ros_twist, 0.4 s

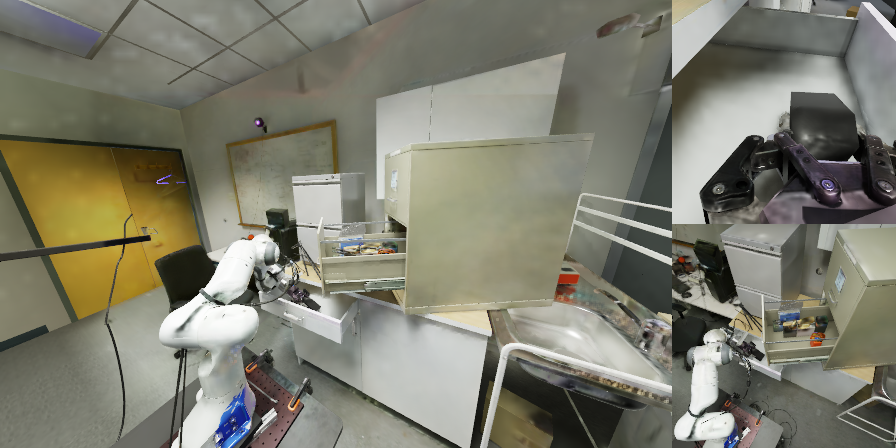R 554 169 -86, 9 -88 -47, -99 -14 6, 52. Camera -168 -561 658, 80 55 -24, 55 -83 -6

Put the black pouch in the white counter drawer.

twist: {linear: {x: -0.001, y: 0.000, z: -0.004}, angular: {x: 0.00, y: 0.01, z: 0.01}}
gripper: {position: 0.023}
